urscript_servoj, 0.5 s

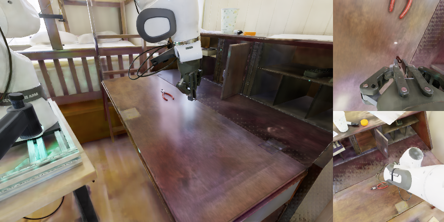R joints -53 17 20 -134 8 162 42, 486 -298 51, 24 0 -97, 96 12 24, 16. Camera 35 -673 296, 57 67 -47, 76 -65 0
servoj([-0.9187, 0.2948, 0.3441, -2.3365, 0.1459, 2.8358, 0.7300])
rq_move(209)

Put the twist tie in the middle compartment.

servoj([-0.7926, 0.3846, 0.3292, -2.2364, 0.2107, 2.9277, 0.8414])
rq_move(254)
